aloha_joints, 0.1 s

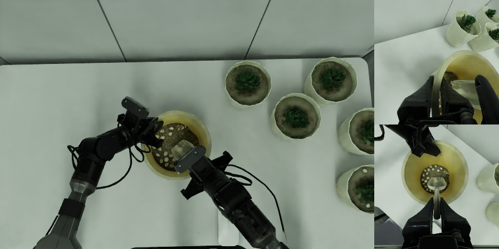R joints 35 102 -87 0 53 -4, 370 -61 202, 37 26 -89, 61 -80 2, 11. L joints -18 123 -103 -37 44 34, 496 37 141, 33 -58 -74, -60 -74 31, 12. Camera 327 -33 1146, 16 -1 -99, -8 -100 0
[-0.317, 2.143, -1.805, -0.645, 0.764, 0.592, 0.12, 0.618, 1.778, -1.513, -0.003, 0.925, -0.063, 0.11]

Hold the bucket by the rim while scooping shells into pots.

[-0.329, 1.970, -1.745, -0.554, 0.761, 0.398, 0.00, 0.642, 1.694, -1.574, 0.000, 0.995, -0.056, 0.00]
